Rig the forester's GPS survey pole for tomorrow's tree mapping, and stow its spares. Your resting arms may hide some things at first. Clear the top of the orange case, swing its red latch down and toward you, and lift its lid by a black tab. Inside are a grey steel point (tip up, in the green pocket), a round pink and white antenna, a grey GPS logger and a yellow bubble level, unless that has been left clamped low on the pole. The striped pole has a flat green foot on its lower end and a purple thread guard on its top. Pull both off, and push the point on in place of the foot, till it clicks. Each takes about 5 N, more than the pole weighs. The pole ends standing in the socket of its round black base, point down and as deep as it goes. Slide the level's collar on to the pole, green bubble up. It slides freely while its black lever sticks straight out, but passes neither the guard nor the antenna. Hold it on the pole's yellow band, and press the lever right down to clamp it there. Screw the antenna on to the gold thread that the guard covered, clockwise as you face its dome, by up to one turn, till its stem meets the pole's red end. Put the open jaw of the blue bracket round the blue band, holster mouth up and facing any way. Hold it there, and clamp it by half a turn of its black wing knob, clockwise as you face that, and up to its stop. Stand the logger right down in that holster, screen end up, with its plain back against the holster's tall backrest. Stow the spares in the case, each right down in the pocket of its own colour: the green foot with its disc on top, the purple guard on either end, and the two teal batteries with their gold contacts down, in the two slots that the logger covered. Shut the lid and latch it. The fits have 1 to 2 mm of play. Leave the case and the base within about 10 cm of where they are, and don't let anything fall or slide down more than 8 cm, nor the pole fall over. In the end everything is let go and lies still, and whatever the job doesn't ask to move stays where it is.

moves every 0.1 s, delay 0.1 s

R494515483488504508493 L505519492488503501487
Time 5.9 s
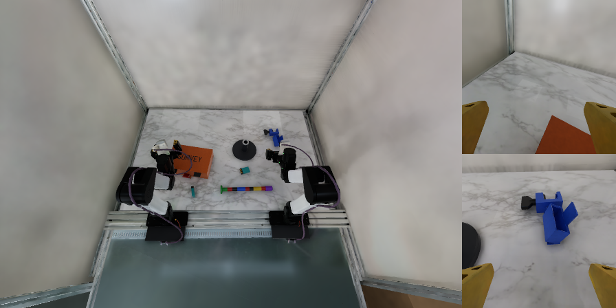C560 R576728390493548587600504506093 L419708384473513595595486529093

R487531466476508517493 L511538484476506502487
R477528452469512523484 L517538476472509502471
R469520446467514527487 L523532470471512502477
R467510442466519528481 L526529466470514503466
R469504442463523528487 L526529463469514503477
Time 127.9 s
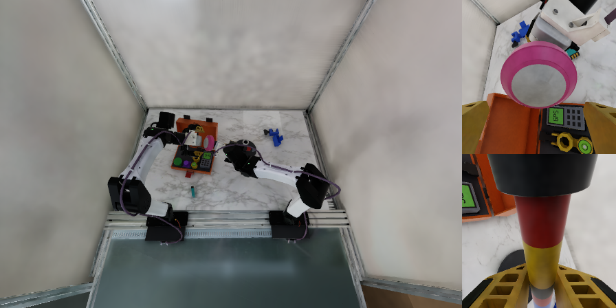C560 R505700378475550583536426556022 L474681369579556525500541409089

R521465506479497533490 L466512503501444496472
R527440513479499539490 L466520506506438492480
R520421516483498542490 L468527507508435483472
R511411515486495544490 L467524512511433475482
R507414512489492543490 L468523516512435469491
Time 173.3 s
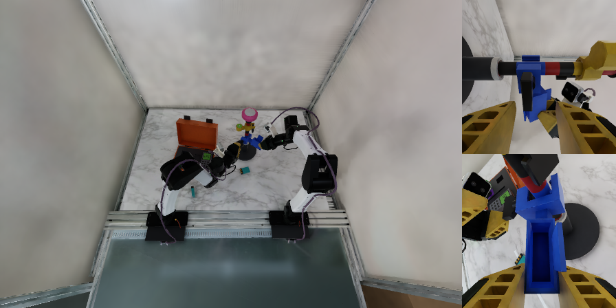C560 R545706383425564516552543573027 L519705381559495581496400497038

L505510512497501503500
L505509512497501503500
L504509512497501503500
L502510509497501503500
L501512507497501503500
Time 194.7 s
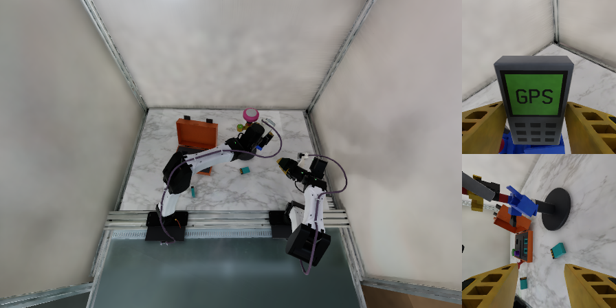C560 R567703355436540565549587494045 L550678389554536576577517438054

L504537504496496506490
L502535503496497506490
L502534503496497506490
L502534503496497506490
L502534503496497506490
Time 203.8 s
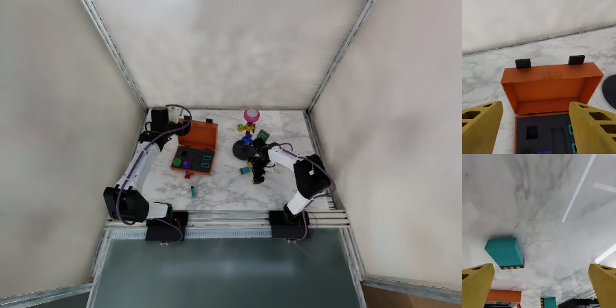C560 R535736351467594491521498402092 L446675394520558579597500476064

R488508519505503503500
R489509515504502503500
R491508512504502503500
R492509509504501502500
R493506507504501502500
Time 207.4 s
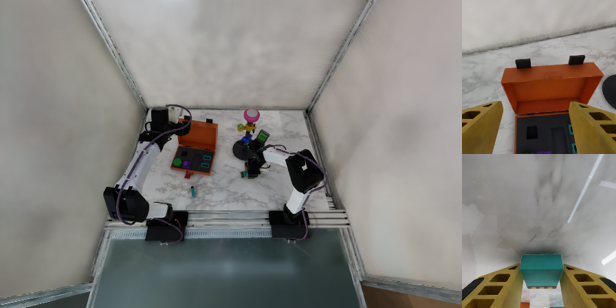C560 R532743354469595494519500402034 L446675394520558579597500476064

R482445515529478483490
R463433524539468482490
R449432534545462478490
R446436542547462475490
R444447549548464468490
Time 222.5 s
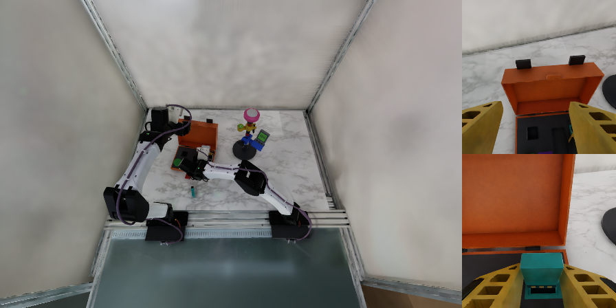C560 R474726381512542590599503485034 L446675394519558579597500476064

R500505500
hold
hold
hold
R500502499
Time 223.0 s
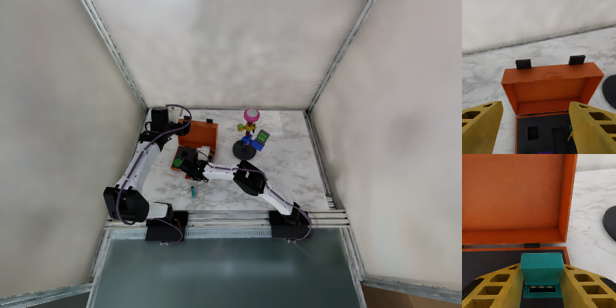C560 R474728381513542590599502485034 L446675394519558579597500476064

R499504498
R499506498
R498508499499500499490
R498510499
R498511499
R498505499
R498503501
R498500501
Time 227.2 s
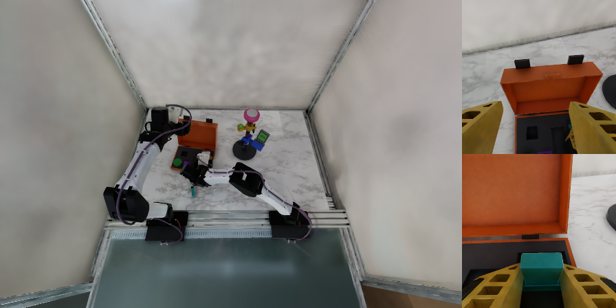C560 R474733380512532594599504486034 L446675394519558579597500476064

R501501499500499499514
R501501499500499499509
R501501499500500499508
hold
hold
hold
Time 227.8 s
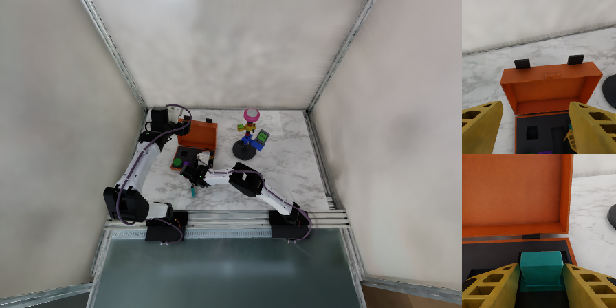C560 R473733380512531594599504486043 L446675394519558579597500476064

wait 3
R502498490
R503496481499501497500
R495492474498497496500
R487488471497493495500
R486485470494486489500
R489482470491479482500
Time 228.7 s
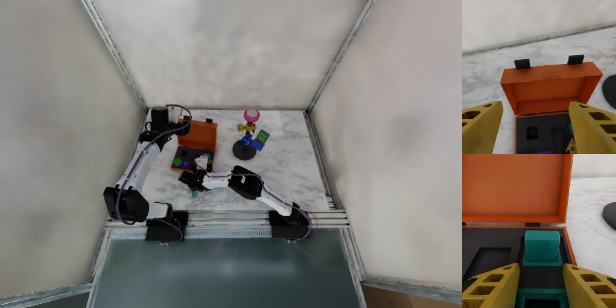C560 R472734373511531594599498489042 L446675394519558579597500476064

R493480468488471473500
R493479467488465468500
R489479466488459464500
R486479464488454462500
R484475462489448460500
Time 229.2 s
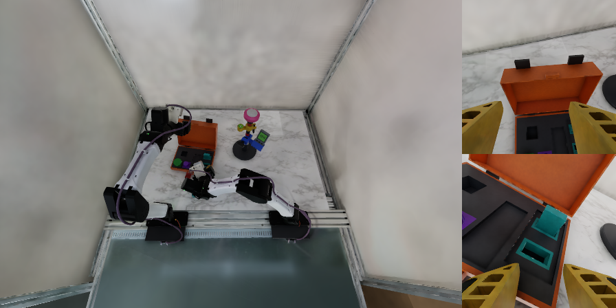C560 R472732360494545589588460527042 L446675394519558579597500476064

R484470460490444460500
R484467460492440461500
R487468459493438461500
R491475459494437461500
R494480458494436460500
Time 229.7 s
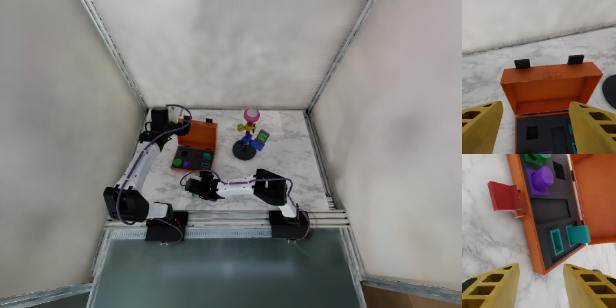C560 R469727345471567568523435573042 L446675394519558579597500476064

R493481460495436462500
R490475462495435465500
R490474465495436468500
R492480468495437468500
R495495472497439466500
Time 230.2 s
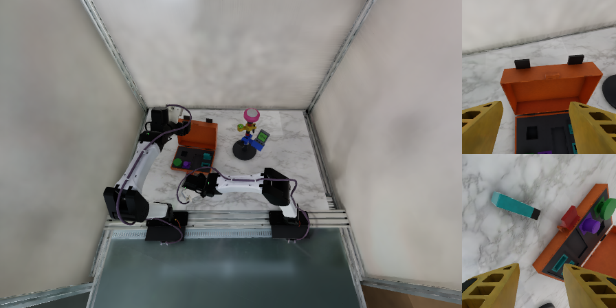C560 R466722333469586540439449561042 L446675394519558579597500476064

R499509474498441463500
R501518476500445464500
R499517478500449468500
R497514480501456474500
R496512483501463478500
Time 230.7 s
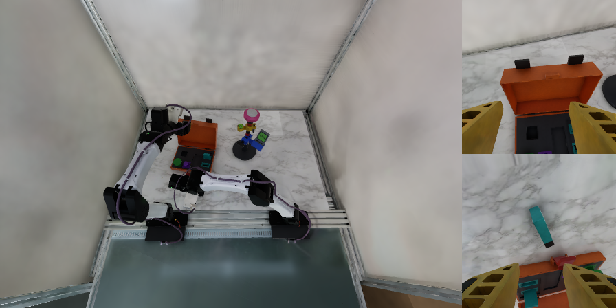C560 R460726326485595527402483507042 L446675394519558579597500476064

R498509487501473484500
R499506491501480489500
R503501495500488493500
R503497499500492496500
R501494501500496498500
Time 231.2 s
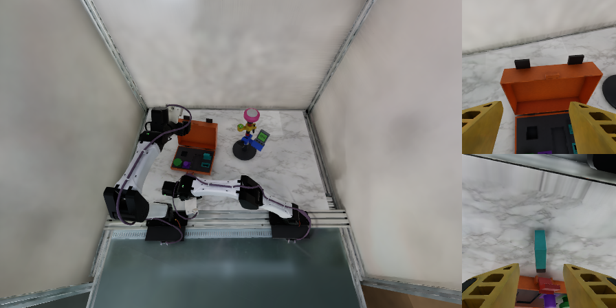C560 R459731321494596526402499480042 L446675394519558579597500476064

R500494501500497499500
R500495501
R501496501
R501497501
R500497501
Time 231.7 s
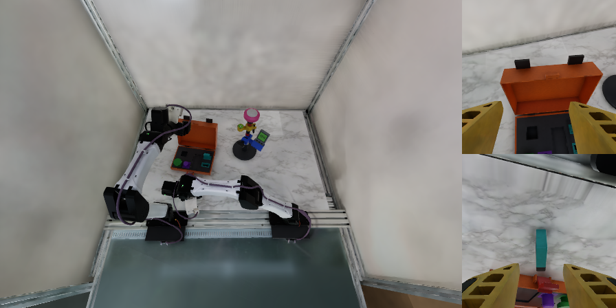C560 R459730321495597526403501477042 L446675394519558579597500476064

R499497501
R499498501
hold
hold
hold
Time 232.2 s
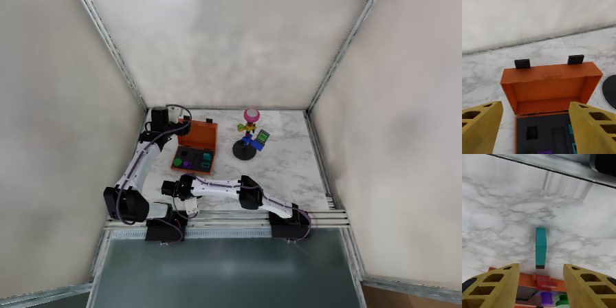C560 R459729321494596526403501476042 L446675394519558579597500476064

R497507503500501501500
R495513505500501502500
R494514505
R495519505
R496521506500502501500
R497522507
R496519507
R497518506
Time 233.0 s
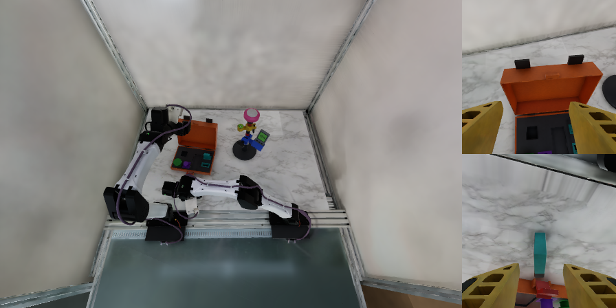C560 R458733321495596526403501476042 L446675394519558579597500476064

R497517506500502501500
R498518505
R498517506500502500500
R499516505
R498513505
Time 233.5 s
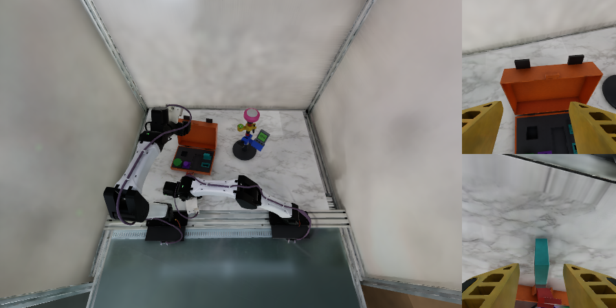C560 R458737322496597526403502477042 L446675394519558579597500476064

R498509504
R497508504
R497508504
R498508504
R499507503
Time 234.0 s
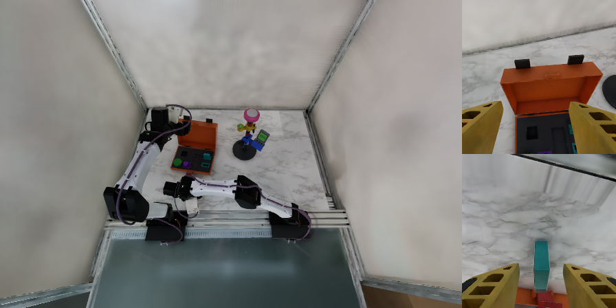C560 R458738323496597526403502477042 L446675394519558579597500476064

R500506502
R499502501
hold
hold
hold
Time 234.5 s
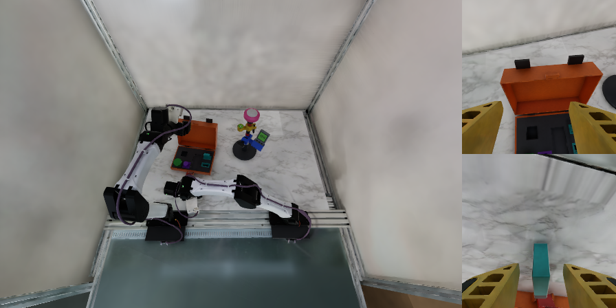C560 R458740324495596526402501478042 L446675394519558579597500476064

hold
R501501499500501500460
R501500499500501500460
R500500499500501500481
R500500500500501500487
R500500500500500500487
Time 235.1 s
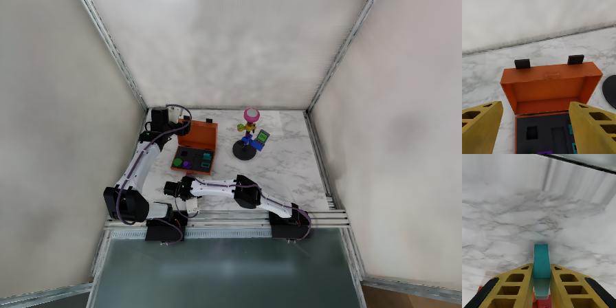C560 R458740324495596526402501478014 L446675394519558579597500476064

R500500500500500500487
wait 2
R499489498499501501490
R497479497498502502490
R487471497494508510490
R477465498490513519490
R480466505482523527490
R480461511476530536490
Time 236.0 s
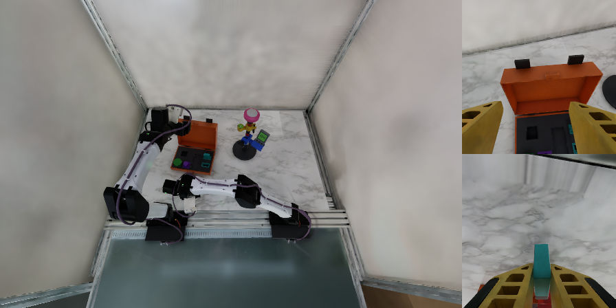C560 R456737324491597523401494487014 L446675394519558579597500476064

R483449521470538545490
R480436527467543552490
R478432532465543556490
R477429533464542559490
R480430534464538559490
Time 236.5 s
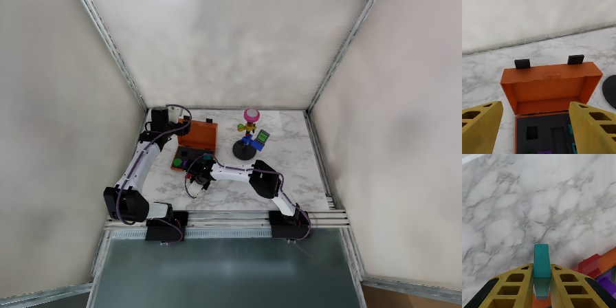C560 R462734336462592504419465547014 L446675394519558579597500476064

R483429535464535558490
R485427538466530557490
R487425540469526556490
R491429540473522553490
R499436549477523549490
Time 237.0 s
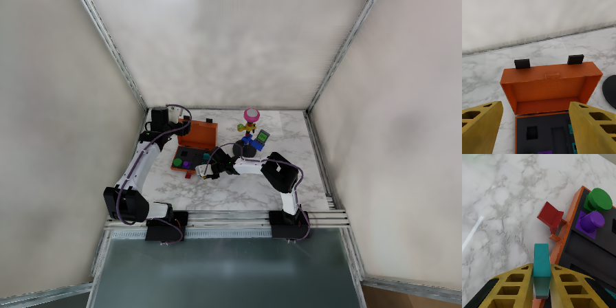C560 R467730349423564497474474593014 L446675394519558579597500476064

R503448553483523541490
R505461554487522535490
R501478539491516526490
R496490518494509520490
R491491505499503515490
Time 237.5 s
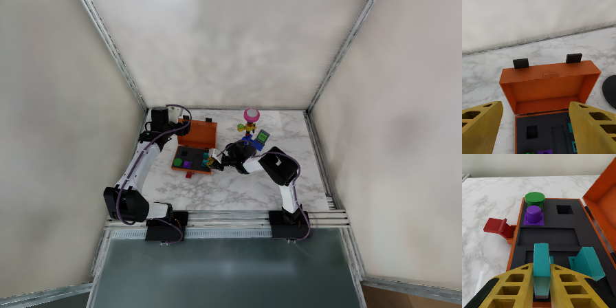C560 R473728366408537511512499599014 L446675394519558579597500476064

R493496501501501510490
R495494499502499507490
R496494498502499505490
R497494497502498504490
R497494497502498504490
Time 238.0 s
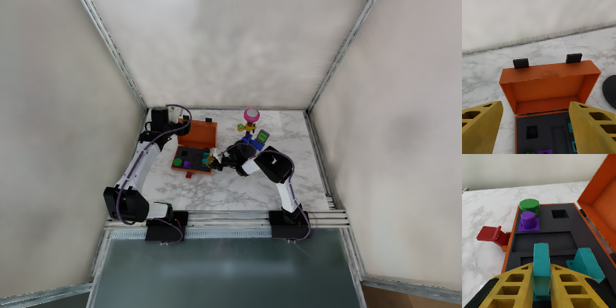C560 R471728368406530514515502599014 L446675394519558579597500476064

R497494497502498503490
R497494496502498503490
R497494497502498503490
R497495497502498502490
R497495497502498502490
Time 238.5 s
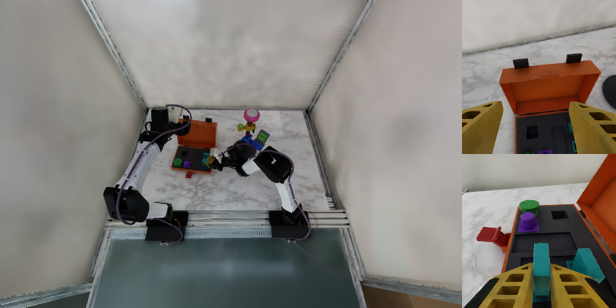C560 R471728368405529514515502599014 L446675394519558579597500476064

R498495497
R498495497
R498495498
R498495499
R499496500
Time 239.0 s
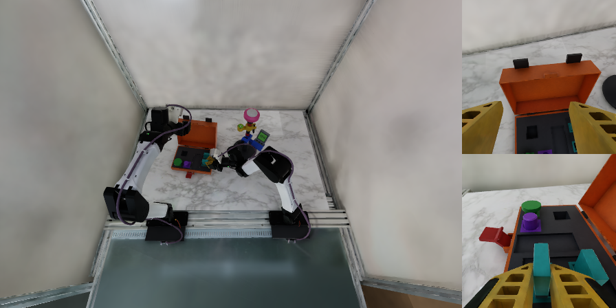C560 R471728367405528513514502599014 L446675394519558579597500476064

R499496501
R499496501
R499497501
R499497501
R499497501
R500498501
R500498501
R500498501
R500498501
R500498501
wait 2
R500498501
hold
R499496503
R499494504501501501490
R499494504
R499494504
R499494504
R499494504
R499494504
R499494504
R499494504
R499494503
